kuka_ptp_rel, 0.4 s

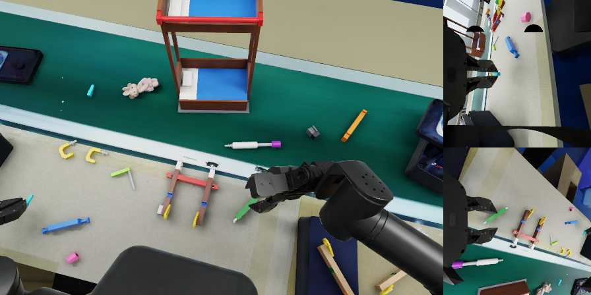R joints -53 -59 70 -128 -9 36 64, 342 -77 73, -9 42 -90, 91 40 9, 45. L joints -58 136 -117 -119 -107 13 23, 162 539 64, 68 -22 -70, 16 98 -14, 10. Camera 126 -43 881, 38 10 -92, 25 -97 0

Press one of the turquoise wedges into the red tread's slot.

R: PTP_REL {A1 11.80, A2 -5.94, A3 -10.87, A4 2.12, A5 -20.19, A6 -1.23, A7 -16.15}
R: GRIP(50.1)
L: PTP_REL {A1 3.80, A2 -1.28, A3 5.83, A4 -11.03, A5 34.77, A6 -10.16, A7 -7.41}
L: GRIP(0.0)
